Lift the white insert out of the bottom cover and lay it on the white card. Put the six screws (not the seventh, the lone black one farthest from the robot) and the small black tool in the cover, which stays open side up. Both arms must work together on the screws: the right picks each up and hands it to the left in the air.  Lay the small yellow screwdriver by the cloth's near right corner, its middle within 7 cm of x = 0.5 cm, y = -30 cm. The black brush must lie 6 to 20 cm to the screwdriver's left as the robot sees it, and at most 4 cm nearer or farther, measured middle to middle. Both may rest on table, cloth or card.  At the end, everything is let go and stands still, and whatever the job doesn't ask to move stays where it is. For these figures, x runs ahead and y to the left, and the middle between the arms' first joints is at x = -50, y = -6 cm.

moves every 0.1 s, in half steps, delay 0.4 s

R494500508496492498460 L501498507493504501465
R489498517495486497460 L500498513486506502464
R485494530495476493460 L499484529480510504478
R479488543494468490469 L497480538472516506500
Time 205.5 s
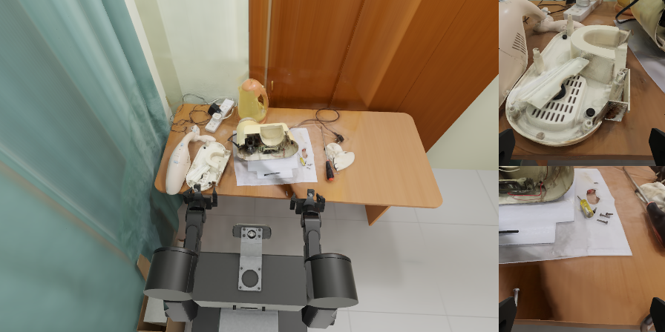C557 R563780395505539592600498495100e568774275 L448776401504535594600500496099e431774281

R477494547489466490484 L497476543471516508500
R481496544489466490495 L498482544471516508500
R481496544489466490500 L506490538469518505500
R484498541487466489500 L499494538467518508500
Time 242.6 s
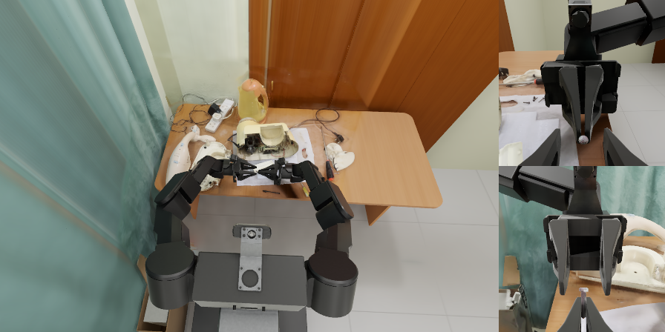C557 R510764415400501504504500600004e585733353 L508762415600501494494501400031e424728364

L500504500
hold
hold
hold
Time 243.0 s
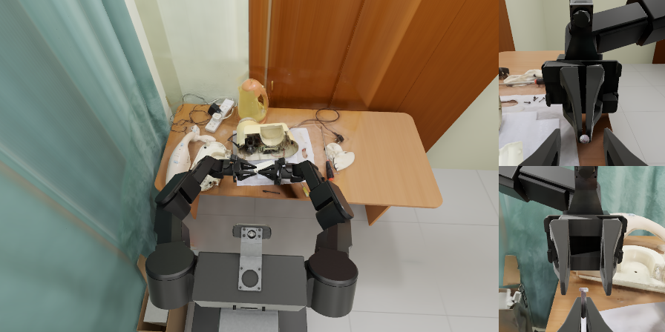C557 R510764415400501504504500600004e585733353 L508762415600501495495501400031e424728364

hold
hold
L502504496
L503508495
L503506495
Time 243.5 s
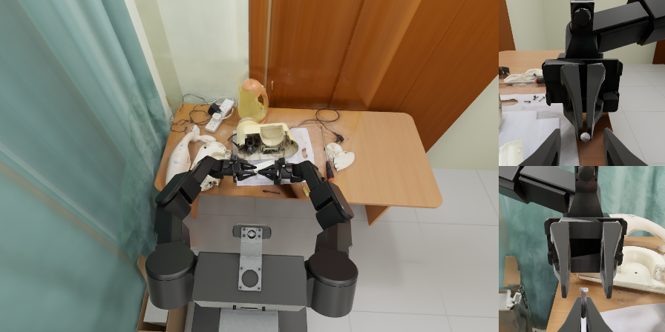C557 R509764415400500504504500600004e585733353 L508763415600501495495500400031e424728364

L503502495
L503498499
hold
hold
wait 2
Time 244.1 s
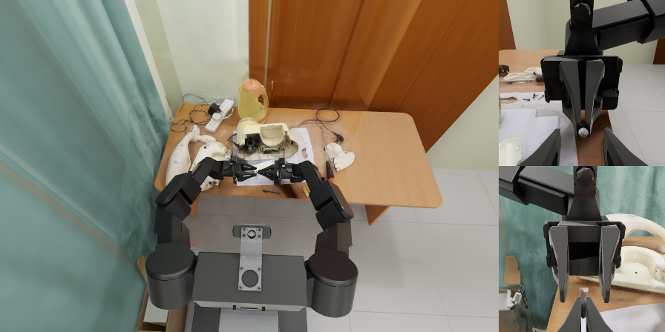C557 R509764415400500504504500600004e585733353 L508764415600500495495500400031e424729363

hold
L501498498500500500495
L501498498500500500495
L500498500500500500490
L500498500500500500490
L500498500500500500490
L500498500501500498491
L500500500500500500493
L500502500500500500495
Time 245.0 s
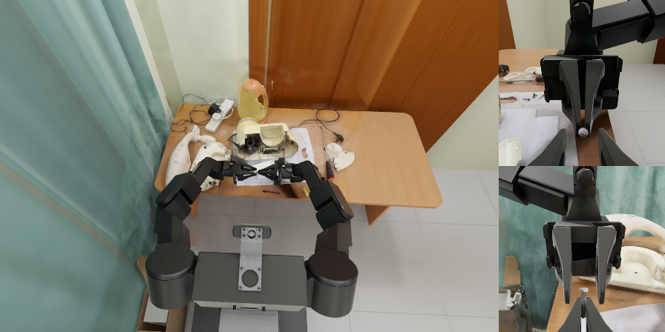C557 R509764415400500504504500600004e585733353 L508764415600501495495500400021e424729363

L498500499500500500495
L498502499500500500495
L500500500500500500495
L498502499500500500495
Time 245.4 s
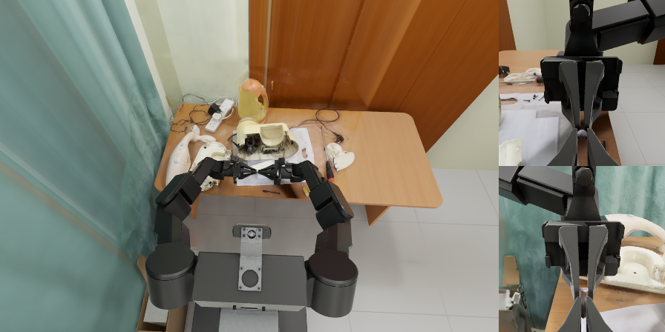C557 R509764415400500505505500600004e585733353 L508764415600500496496500400006e424729363

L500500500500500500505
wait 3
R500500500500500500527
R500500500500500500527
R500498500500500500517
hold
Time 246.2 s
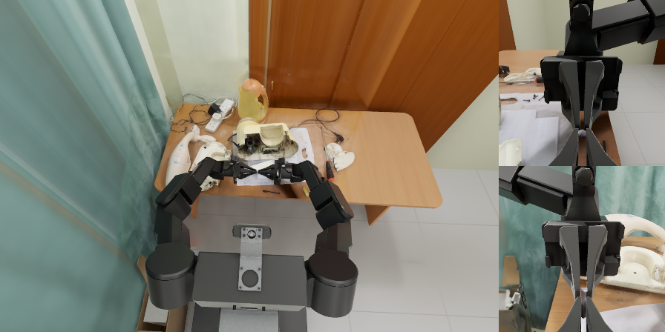C557 R509764415400500505505500600004e585733353 L508764415600500496496500400005e424729363

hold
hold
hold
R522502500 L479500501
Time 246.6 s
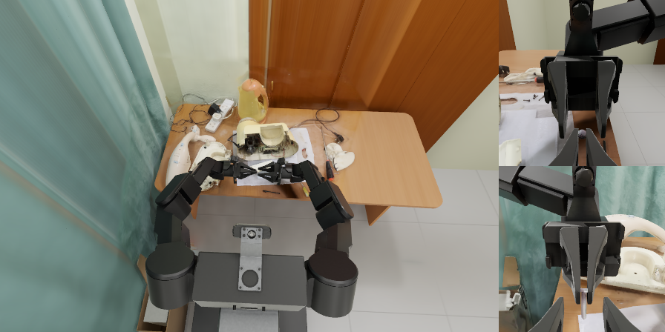C557 R509764415400500505505500600029e585733353 L508764415600500496496500400005e424729363

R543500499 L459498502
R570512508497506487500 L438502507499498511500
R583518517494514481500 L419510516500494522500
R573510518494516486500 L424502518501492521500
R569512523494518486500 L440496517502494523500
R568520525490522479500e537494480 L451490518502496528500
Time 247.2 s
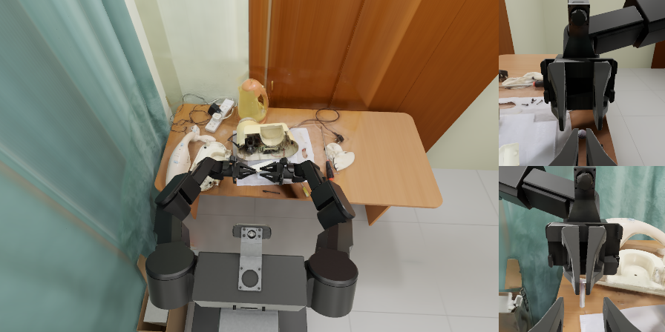C557 R513764414400500504504500600029e587732353 L506763414600500494494500400005e423728363

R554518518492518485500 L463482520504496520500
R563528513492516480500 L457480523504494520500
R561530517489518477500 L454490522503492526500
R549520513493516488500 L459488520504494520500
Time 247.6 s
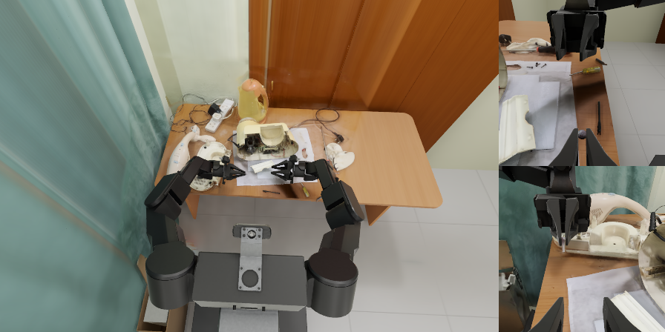C557 R526765419402513514515503599029e594730350 L495768415598519497497496400005e415726361

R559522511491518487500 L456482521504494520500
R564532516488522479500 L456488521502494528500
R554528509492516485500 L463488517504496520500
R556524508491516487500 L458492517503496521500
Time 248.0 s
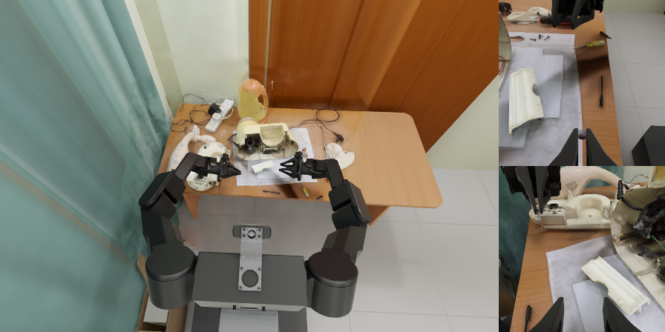C557 R536768424407527524527505596029e599729347 L489769416594535498500496400005e411724360

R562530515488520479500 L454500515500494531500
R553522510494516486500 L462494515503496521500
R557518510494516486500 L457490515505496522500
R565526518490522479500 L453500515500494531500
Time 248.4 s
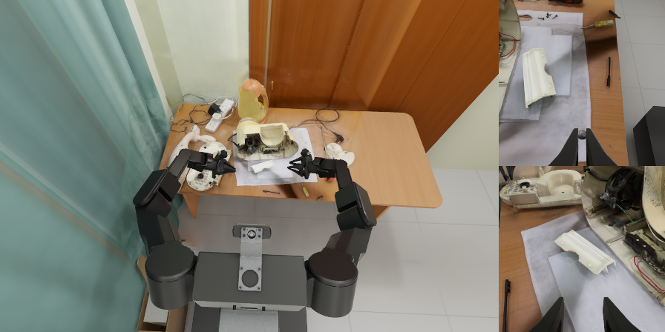C557 R546771428415540534539506592029e602728345 L484768419588548501503496400005e407720360

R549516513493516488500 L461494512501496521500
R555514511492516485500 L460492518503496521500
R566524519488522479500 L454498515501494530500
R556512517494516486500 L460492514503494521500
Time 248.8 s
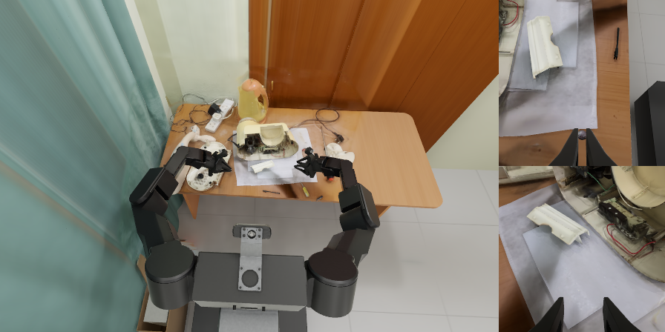C557 R556775432425552541550505586029e604727344 L478770420577564503506496400005e405717360

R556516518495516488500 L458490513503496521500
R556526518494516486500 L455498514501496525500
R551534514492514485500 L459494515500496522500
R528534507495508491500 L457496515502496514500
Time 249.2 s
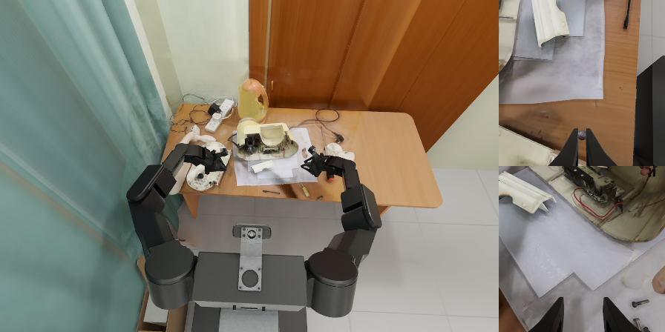C557 R566779435437564545561503580029e605726343 L472771422565576504509498400005e404713361

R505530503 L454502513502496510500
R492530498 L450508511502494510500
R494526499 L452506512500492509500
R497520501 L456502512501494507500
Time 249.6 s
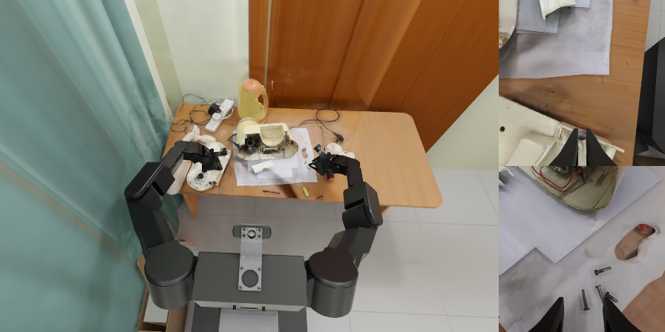C557 R576783438448570549568500573029e605724345 L467771423554584505510499401005e403710362

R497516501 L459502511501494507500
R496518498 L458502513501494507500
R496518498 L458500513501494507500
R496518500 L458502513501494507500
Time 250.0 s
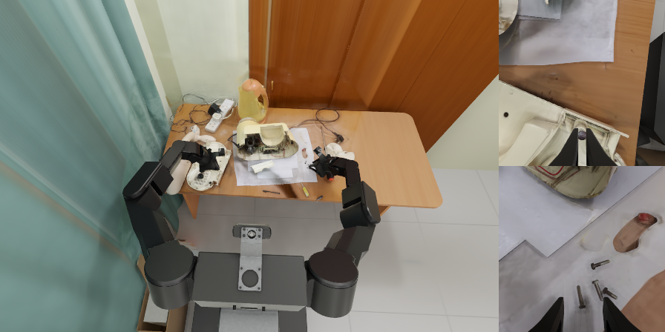C557 R577787438448570549569500573029e604724346 L463772423551586505511499401005e403709362

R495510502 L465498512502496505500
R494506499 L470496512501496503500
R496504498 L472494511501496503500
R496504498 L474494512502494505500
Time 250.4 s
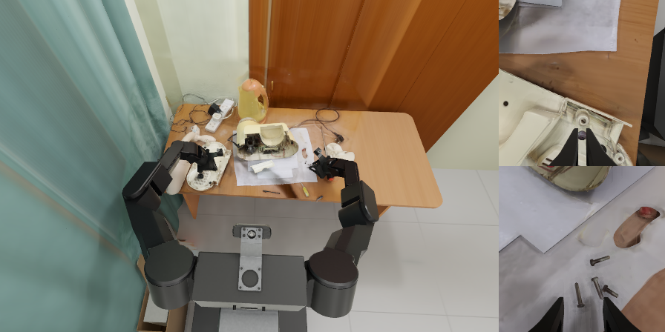C557 R577790438448570549569500572029e602723347 L461774424549587505512499401005e402709362

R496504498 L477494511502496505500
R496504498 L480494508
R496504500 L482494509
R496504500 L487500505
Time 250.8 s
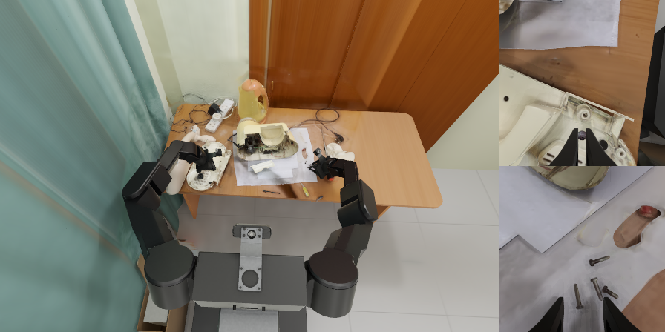C557 R577790438449570549569500572029e602723348 L459774424548587505512499401005e402709362

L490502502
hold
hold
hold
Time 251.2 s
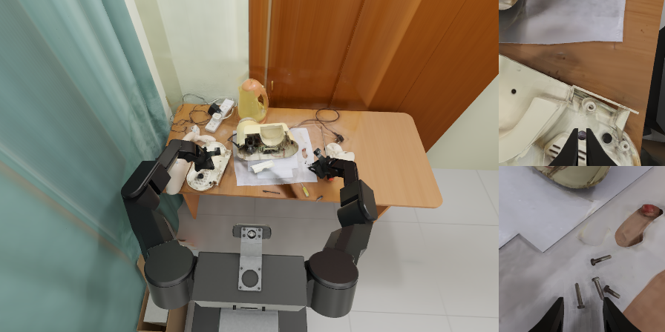C557 R576791438449571549569500573029e602723348 L457773425547588506513500401005e402708362

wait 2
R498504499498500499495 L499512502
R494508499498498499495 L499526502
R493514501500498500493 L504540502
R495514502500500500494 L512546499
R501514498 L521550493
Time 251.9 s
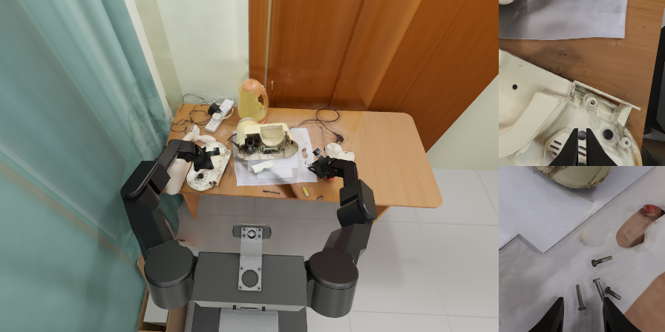C557 R576791438449571549569500573028e601723349 L456774425546588507513501401005e402708362

R504510497 L528538489496502496500
R503506499 L523532489
L520530492
L523532489
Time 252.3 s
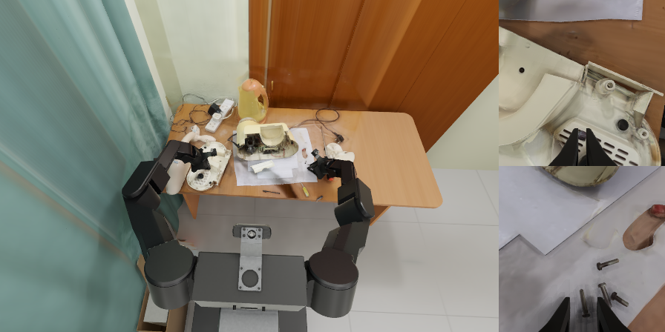C557 R575793438448571548568500573019e599723351 L453779428545589509515503401005e403708362

L526532488
L524530487
L523528489
L523530489
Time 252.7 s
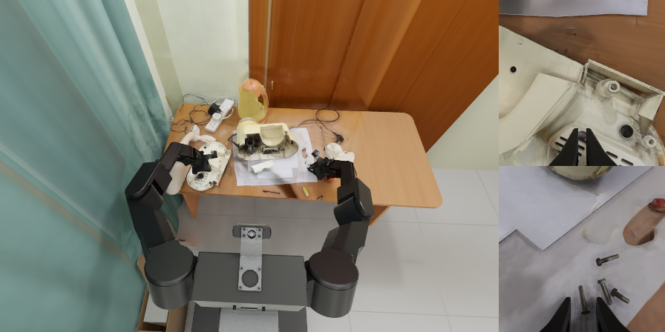C557 R575794438449571548568500573019e599723351 L453783428546588509515502401005e404710362

L523524489
L523518489
L522512491
L522512491
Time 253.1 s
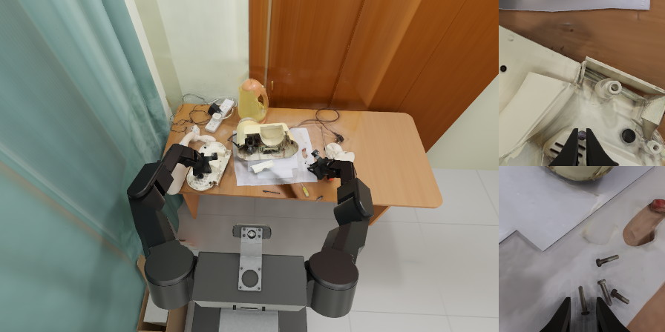C557 R575794438449571548568500573019e599722351 L453786427546588509515502401005e406711363

L523512489
L525512490
L520510492
L513504495
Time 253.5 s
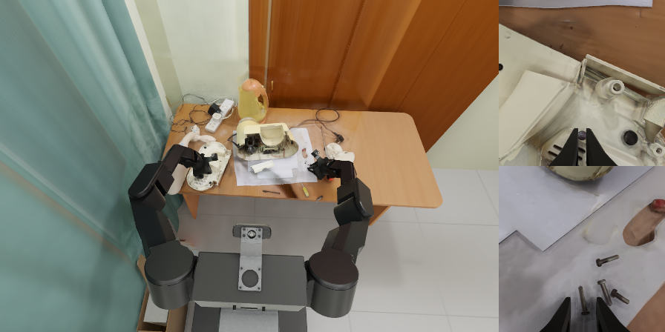C557 R575794438449571548568500573019e599722351 L453787427546588508515501401005e406712363

hold
hold
hold
R501500498 L500500500500500500506
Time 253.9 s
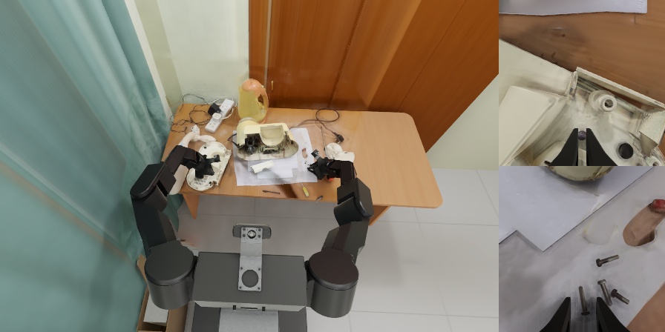C557 R575794438449571548568500573019e599722351 L456788426547588507514500401005e407712363

R502500496
R502508496
R504520496
R504520496498500499495 L500500500500500500517
R504514497496500498495e488494512 L500500500500500500517
R503514495496500498493 L500500500500500500511
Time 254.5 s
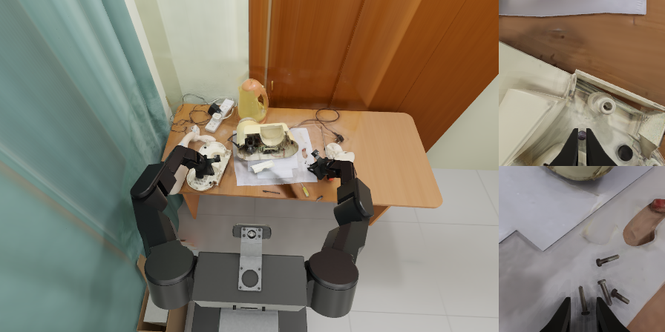C557 R575794438448571548568500573019e598722351 L456788426547588507514500401005e407713363

R504512496497504501494
R505510494497504501495
R505510494498502499495
R504510493500500500495
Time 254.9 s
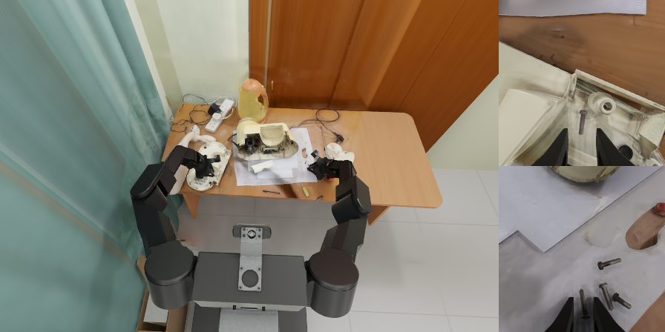C557 R575794439447570548566499575014e597721353 L456788426547588507514500401020e407713363

R504510493498500499495
R503510490498500499495
R502508492498500499495
R503506490497500501506e507504495 L500484500500500500495
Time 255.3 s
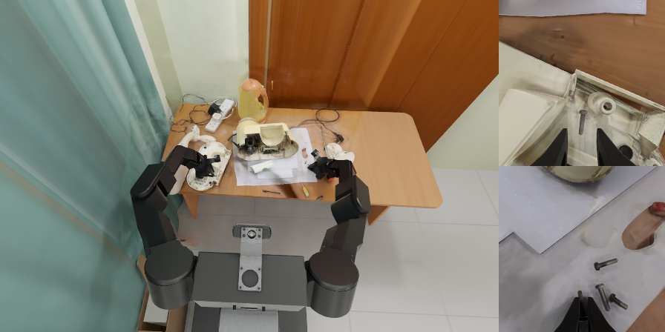C557 R575794439448570548567499574006e596721353 L456788426547588507514500401021e407713363

R503498495 L500466500500500500495
R504476496 L501434503501500498493
R506454496 L492410507504500497493
R491428496506496505500 L496400512507500490517
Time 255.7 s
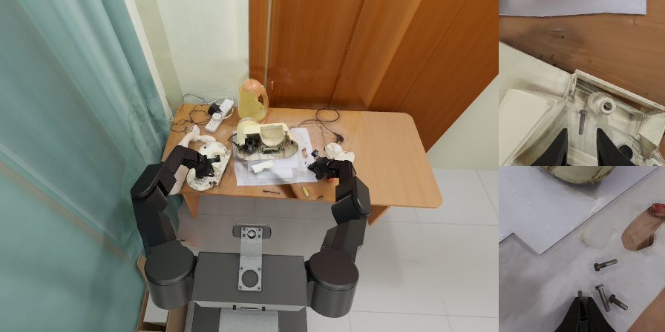C557 R575794439448570549568499574006e597722352 L456788426546588506514500401020e407712363

R467398504513490511500 L513402509508502479522
R436406504520482519500 L527436500508504475514
R426432497520478523500 L528462498506504474500
R439466488512482517500 L517476497503502479500
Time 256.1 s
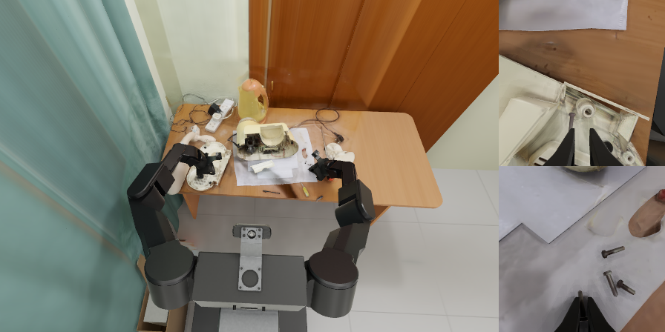C557 R576793436449573545568503573006e601724349 L458780424547588504514497401014e405711362

R439468488511484519500 L516494495501500480500
R427458486514480522500 L524496492501502476500
R433460491513484520500 L522494495502502479500
R428464491513482520500 L526492497502502479500
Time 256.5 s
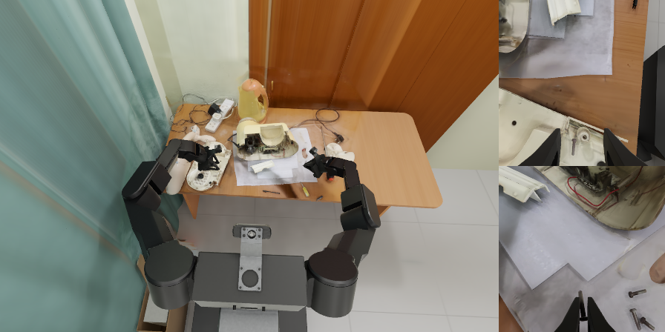C557 R566782434437563544560504580006e605727343 L465768424562579505510499401031e402709361

R422462486513480524500 L535490497502502474500
R431466491511482519500 L531494495502502479500
R428468487511480519500 L529498494502502479500
R425466485512480521500 L531494495501502476500
